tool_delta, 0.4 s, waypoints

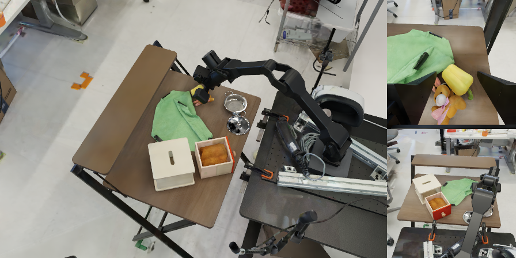R 17 1260 1017, -58 79 20, 33 0 95, 82. Camera 1297, 0 84 54, 100 0 0

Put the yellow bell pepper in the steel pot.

R496499509500500499501
